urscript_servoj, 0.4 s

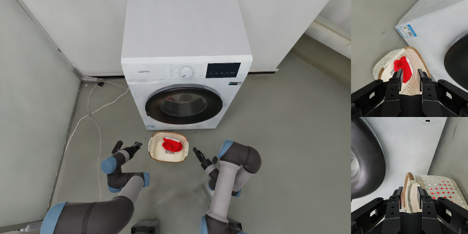R joints -201 -5 118 -277 -37 76, 530 -100 171, 83 54 -17, -14 -10 -98, 25. L joints -181 -68 135 -192 -111 -54, 527 287 342, 53 -37 -76, 54 -55 64, 26. Camera 224 58 1468, 41 -1 -91, -4 -100 0
servoj([-3.5131, -0.0871, 2.0662, -4.8294, -0.6450, 1.3316]) # right
rq_move(179) # right
servoj([-3.1556, -1.1874, 2.3564, -3.3536, -1.9346, -0.9489]) # left
rq_move(178) # left

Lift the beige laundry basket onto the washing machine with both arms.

servoj([-3.1074, -0.9473, 2.2135, -3.6058, -2.0678, -1.0369]) # left
rq_move(179) # left
